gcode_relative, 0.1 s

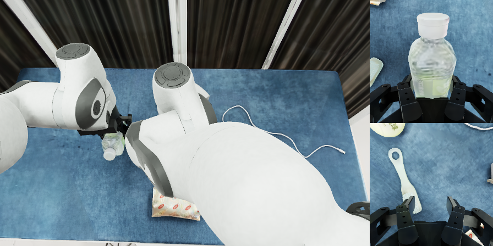R 527 -10 85, -1 0 -100, -69 -72 1, 52. L 530 187 78, -21 -3 -98, -7 100 -2, 53. Camera 245 -43 843, 39 2 -92, 0 -100 -2

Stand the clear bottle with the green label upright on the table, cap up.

T1 G91 G1 X5.1 Y9.6 Z-1.9 A0.0 B0.0 C4.0 S51.8
T2 G91 G1 X-8.4 Y5.5 Z0.4 A-0.5 B4.3 C0.2 S12.8
